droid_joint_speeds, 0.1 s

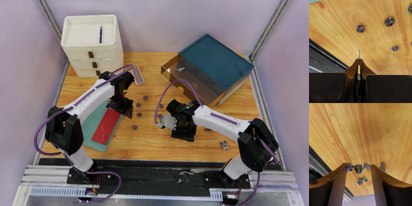R joints 46 90 60 -57 1 -32, 185 -145 67, 5 3 -100, 98 -20 4, 44. L joints -27 96 80 -73 0 -87, 251 140 125, 1 0 -100, 86 -50 1, 0. Camera -164 1 957, 51 2 -86, 3 -100 -1

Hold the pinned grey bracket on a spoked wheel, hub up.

[0.08, -0.17, -0.24, 0.71, -0.22, 0.27, 0.56, 0.00, 0.00, 0.00, 0.00, 0.00, 0.00, 1.00]
